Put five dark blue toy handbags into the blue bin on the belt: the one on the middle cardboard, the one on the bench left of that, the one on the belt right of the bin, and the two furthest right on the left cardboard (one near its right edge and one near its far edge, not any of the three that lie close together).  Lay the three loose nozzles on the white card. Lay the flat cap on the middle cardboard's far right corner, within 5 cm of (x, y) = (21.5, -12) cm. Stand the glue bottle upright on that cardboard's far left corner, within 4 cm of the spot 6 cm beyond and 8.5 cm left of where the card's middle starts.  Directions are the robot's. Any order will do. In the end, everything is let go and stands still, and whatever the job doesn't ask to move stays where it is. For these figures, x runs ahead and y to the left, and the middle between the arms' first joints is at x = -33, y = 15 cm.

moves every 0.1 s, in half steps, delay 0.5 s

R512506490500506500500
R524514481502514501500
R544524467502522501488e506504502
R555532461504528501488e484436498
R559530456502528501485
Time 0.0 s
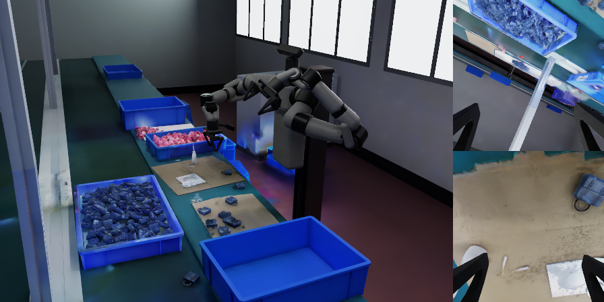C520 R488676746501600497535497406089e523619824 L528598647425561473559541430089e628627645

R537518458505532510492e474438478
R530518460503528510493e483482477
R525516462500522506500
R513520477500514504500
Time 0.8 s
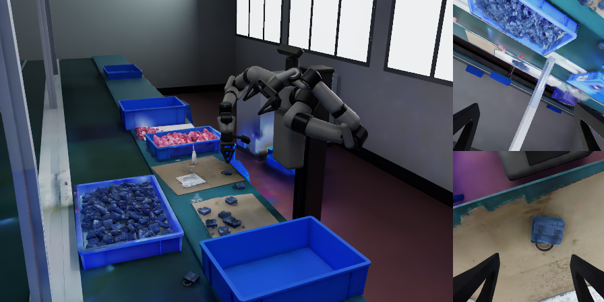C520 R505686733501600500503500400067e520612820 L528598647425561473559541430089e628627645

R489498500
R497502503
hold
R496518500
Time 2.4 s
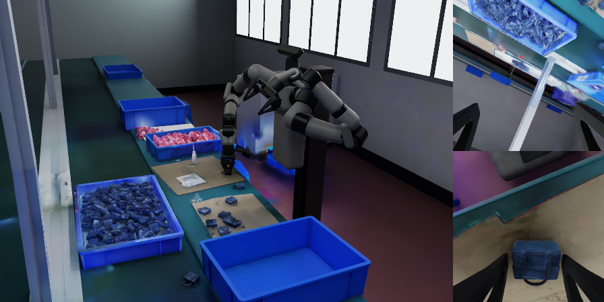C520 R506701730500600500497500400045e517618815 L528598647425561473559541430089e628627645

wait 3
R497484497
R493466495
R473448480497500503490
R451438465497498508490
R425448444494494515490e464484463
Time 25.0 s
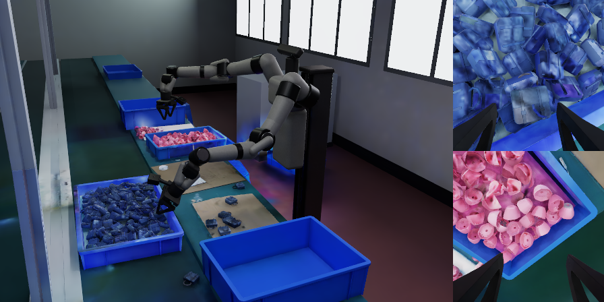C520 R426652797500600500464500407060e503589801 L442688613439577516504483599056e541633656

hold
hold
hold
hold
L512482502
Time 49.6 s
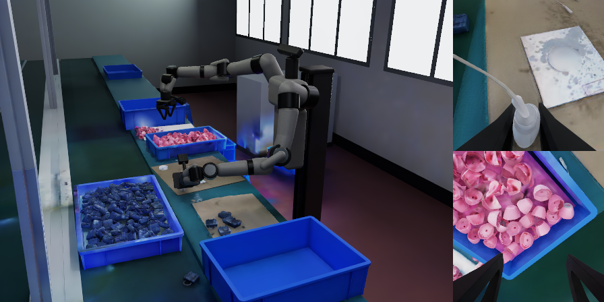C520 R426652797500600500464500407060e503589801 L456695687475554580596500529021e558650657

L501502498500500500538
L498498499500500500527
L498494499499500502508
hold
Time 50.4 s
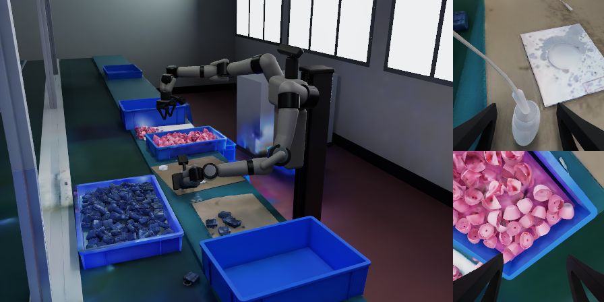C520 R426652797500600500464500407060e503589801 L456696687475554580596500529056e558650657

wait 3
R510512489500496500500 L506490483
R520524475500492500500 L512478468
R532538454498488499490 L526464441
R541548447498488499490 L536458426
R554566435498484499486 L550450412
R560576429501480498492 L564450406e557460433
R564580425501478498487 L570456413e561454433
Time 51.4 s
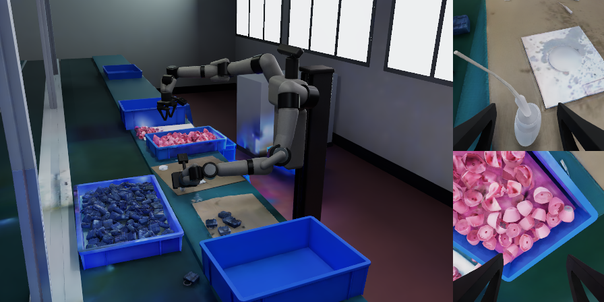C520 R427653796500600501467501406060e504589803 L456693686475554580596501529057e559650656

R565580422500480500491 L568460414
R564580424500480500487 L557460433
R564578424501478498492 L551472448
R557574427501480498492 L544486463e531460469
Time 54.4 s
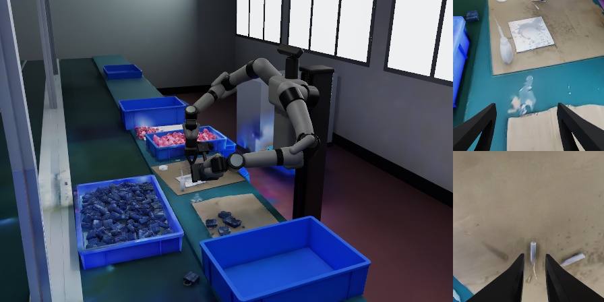C520 R461699750499600500506500400020e508606808 L480670651475554580596501529057e581631632

R498506499
R498506499500500500490
R498506499500500500490
R499506502500500500485
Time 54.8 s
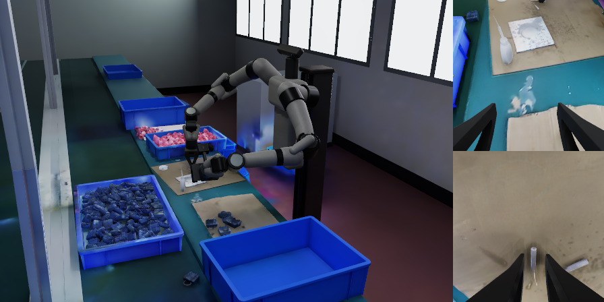C520 R461701750499600500506500400020e508607808 L480670651475554580596501529057e581631632

R500504500499500497490
R501504496
R501504496
R501504496
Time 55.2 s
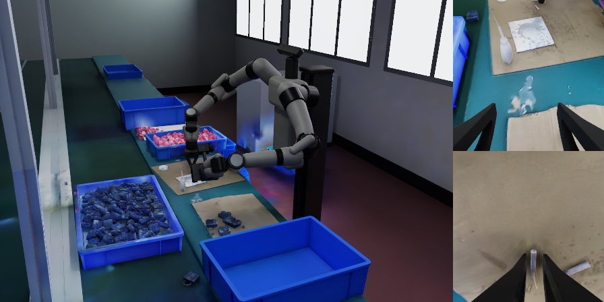C520 R461702750499600500506500400013e508608808 L480670651475554580596501529057e581631632

R501504496
R501504496
R501504496
R501504496
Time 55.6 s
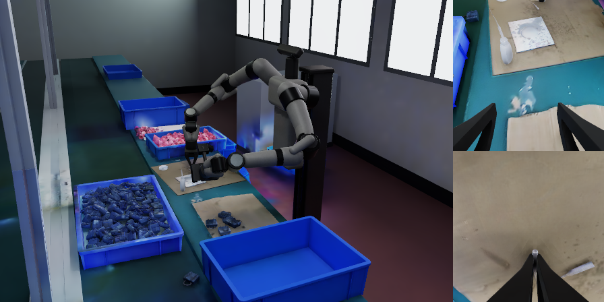C520 R461702751500600501507501400003e508608807 L480670651475554580596501529057e581631632

R501504496
R501504496
R501504496
R501504496
R502488488
R502472482
R502460448498508499497
R502454420499514502497
R509464384497518501497
R513476366498520499497
R516488365499520497497
R515492371499518497497e478552432
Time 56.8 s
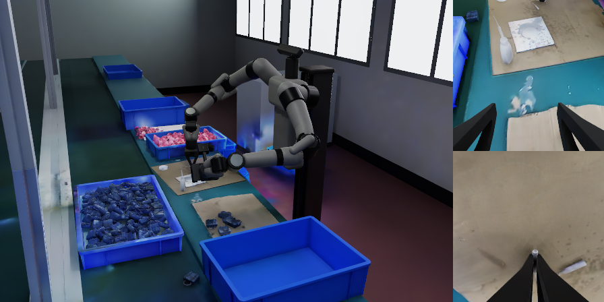C520 R461700749500600500505500400003e507608807 L480670651475554580596501529057e581631632

R512506398499514497497e486550439
R510522421499512497497
R506536460503506499497
R503538480
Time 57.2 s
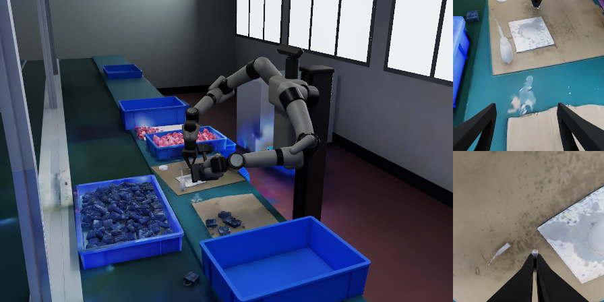C520 R461695730499600501491501400003e504610801 L480670651475554580596501529057e581631632

R503528492
R504520500
R503508499
R501504498
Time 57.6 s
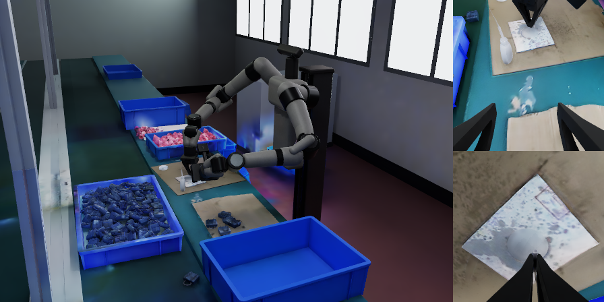C520 R463695707499600499480499402003e501619787 L480670651475554580596501529057e581631632

hold
hold
R501504503
hold
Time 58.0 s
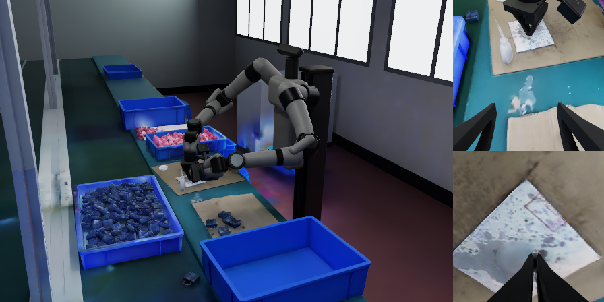C520 R463700706500600500479500402003e501622784 L480670651475554580596501529057e581631632

hold
hold
R499500502500500500514
R499500502500500500513
R500500500500500500510
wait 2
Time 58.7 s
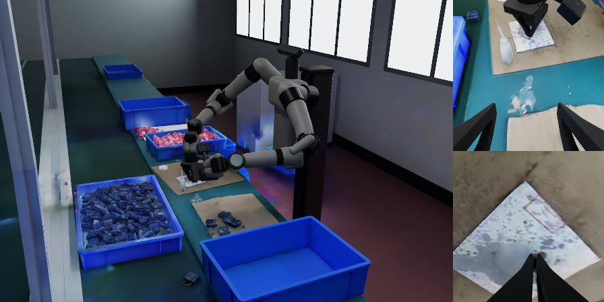C520 R464700705500600500479500402003e501622784 L480670651475554580596501529057e581631632

hold
hold
hold
hold
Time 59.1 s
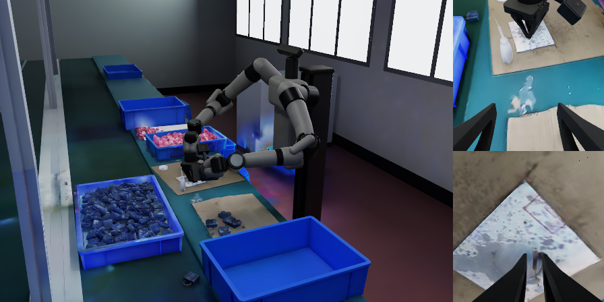C520 R464700705500600500479500402015e501622784 L480670651475554580596501529057e581631632

hold
R497482508
R494462515
R485452548508488503500
R471448572516478508500
R459468606524472509495
R455486622527468508495
R451500633531468509495
R449502637531470509500
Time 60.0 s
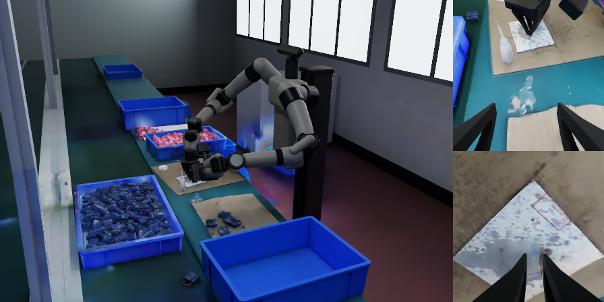C520 R464698708500600501481501402015e501620787 L480670651475554580596501529057e581631632

R453500628528470504500
R452500623529470502500
R454500613526472503494
R459498600525476503494
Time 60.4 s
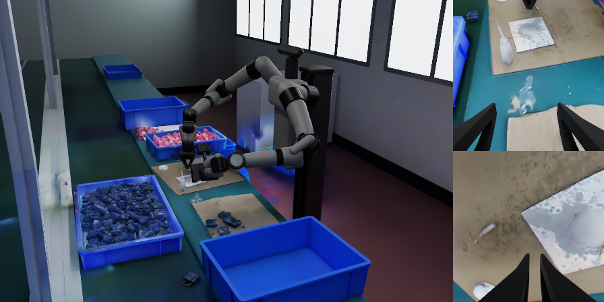C520 R458693724494599513501513401010e501612792 L480670651475554580596501529057e581631632

R464500580519482501500
R469504567517484500500
R477508545508490501500
R490516528503496499500
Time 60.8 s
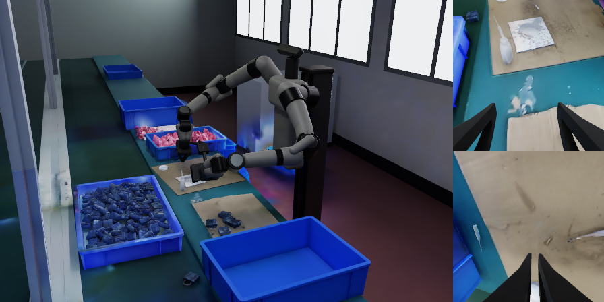C520 R448695755485593534525537410003e502607796 L480670651475554580596501529057e581631632

R498510512
R496502505
R497498497
R498496495
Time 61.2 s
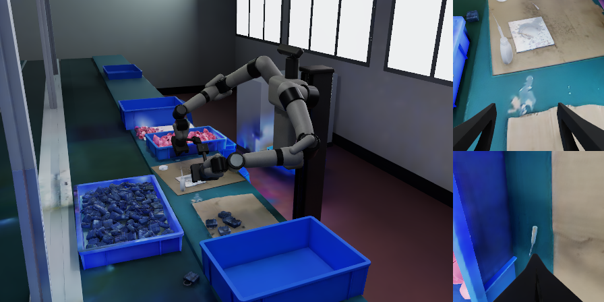C520 R441695771478587544535549420000e502607796 L480670651475554580596501529057e581631632

R498496495
R498496495
R497498497
hold
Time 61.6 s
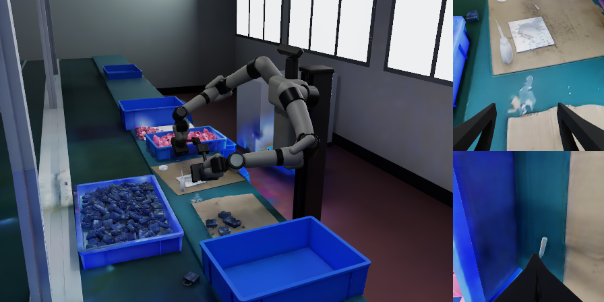C520 R440697775478586545537550422000e502609797 L480670651475554580596501529057e581631632

hold
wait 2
R497508508
R492518516
R494526517
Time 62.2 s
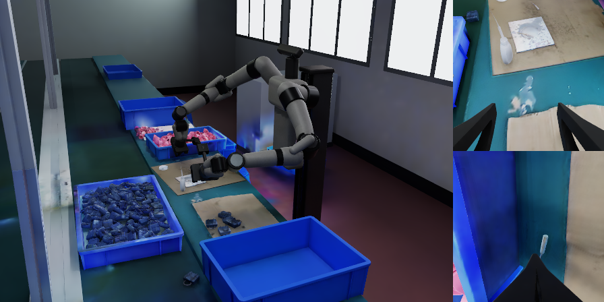C520 R440697775478587545536550421000e502609797 L480670651475554580596501529057e581631632

R500528513
R502522505
R499514504
R497506501
R501502496
R505500493
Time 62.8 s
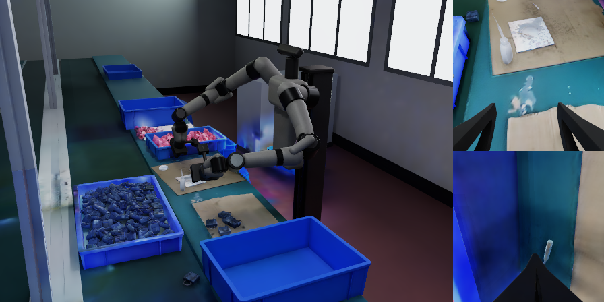C520 R438700777478587545537550422000e502611796 L480670651475554580596501529057e581631632

R505500491
R506500489
R504500489
R503496491
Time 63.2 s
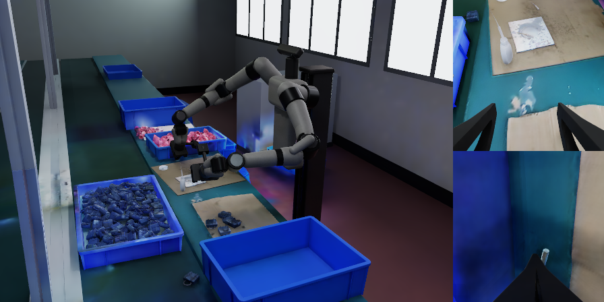C520 R439703777478587545537550422000e502612796 L480670651475554580596501529057e581631632

R503492491
R506486489494500500500
R506480489489502502500
R501478496477508504514
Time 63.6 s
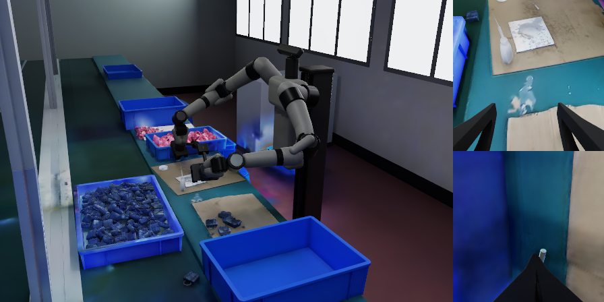C520 R439703776478586545537550422000e502612796 L480670651475554580596501529057e581631632

R503482499466510505511
R502484505467510503513
R507490509472510500500
R509496505478508501500
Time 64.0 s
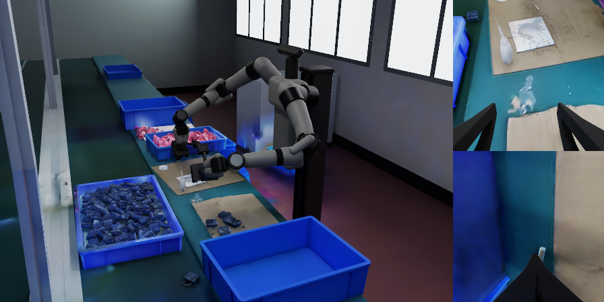C520 R441702774479588543538548420000e502611797 L480670651475554580596501529057e581631632

R506494500482508502500
R502496501489504500500
hold
hold
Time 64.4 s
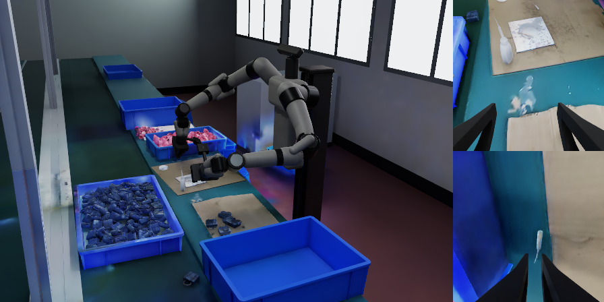C520 R441697772478595524532530410013e506607805 L480670651475554580596501529057e581631632

hold
hold
R500510504496500499500
R502520505494498498500
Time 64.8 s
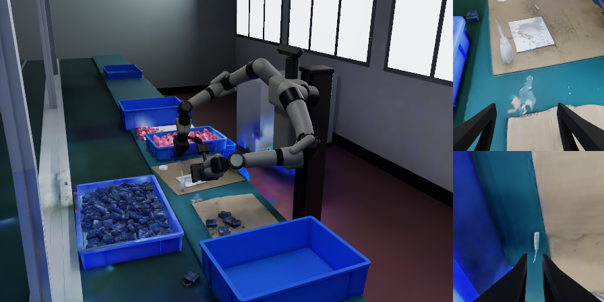C520 R442697772478596515529521407014e508606809 L480670651475554580596501529057e581631632

R500522511
R499520508498500499500
R495512502
R496508500
R496506499
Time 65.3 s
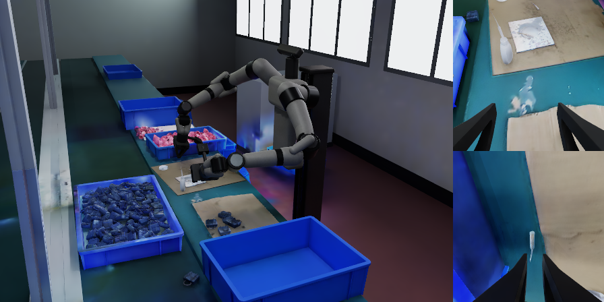C520 R442697771479597513529519406014e508606809 L480670651475554580596501529057e581631632

R496506500
R497506501
R497506501
R496504500
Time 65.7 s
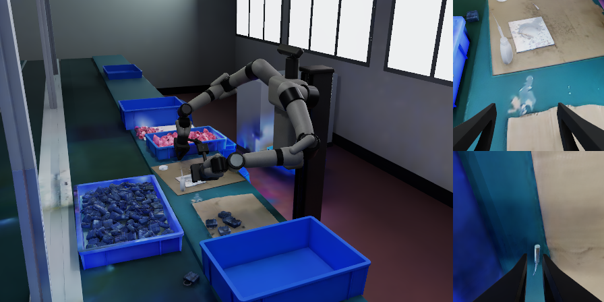C520 R442701773480597511530517406014e508608809 L480670651475554580596501529057e581631632

R496504500
R497504503500500500494
R496504505500500500494
R496504505502500501488
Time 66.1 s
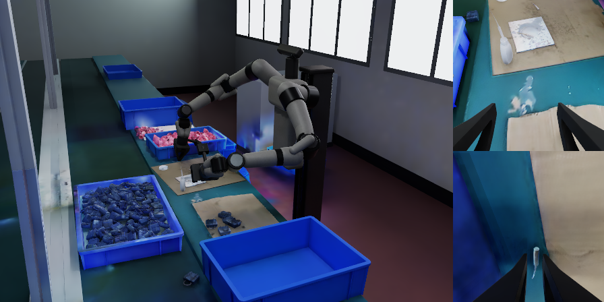C520 R442702773480597511530517406014e508609808 L480670651475554580596501529057e581631632

R497502503502500501493
hold
hold
hold
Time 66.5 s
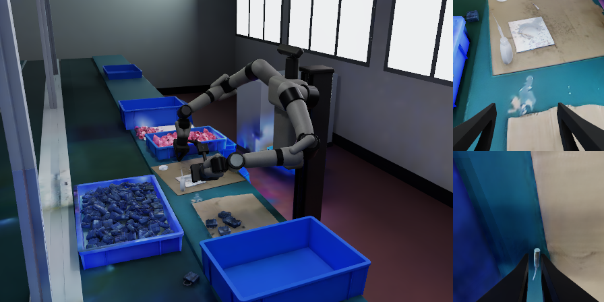C520 R442702773480597511530517406009e508609808 L480670651475554580596501529057e581631632

hold
hold
hold
hold
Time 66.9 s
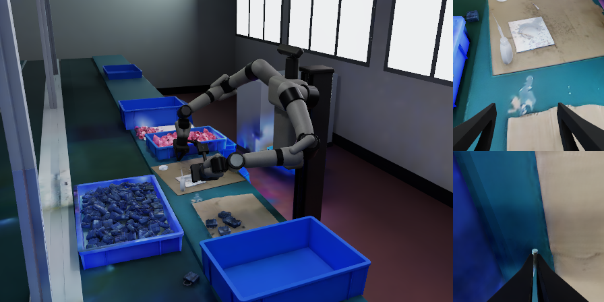C520 R441703774480597511530517406003e508609808 L480670651475554580596501529057e581631632

R503488492
R507474486
R522464459497506501497
R522456440495512502497
R531464411493520502497
R537476394491528501497
R544484382489530500497
R546488374489528500497
R547488372490528498497e490544475
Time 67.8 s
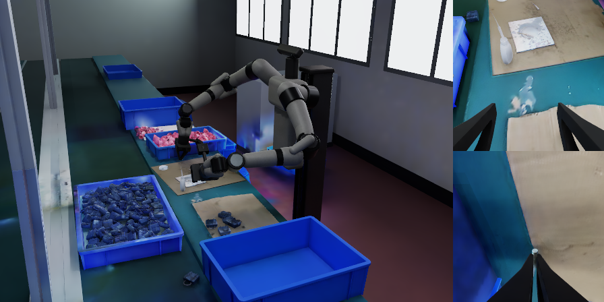C520 R445699768481598511527516405003e508607809 L480670651475554580596501529057e581631632

R549490373488528498497e488556468
R549502384489526496497
R549508396491522495497
R539516416495516496497
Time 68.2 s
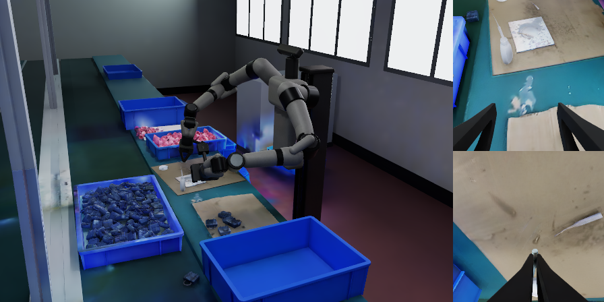C520 R452695747482598508507510401003e508607807 L480670651475554580596501529057e581631632

R533524429496510499497
R522532459
R513536483
R504528500
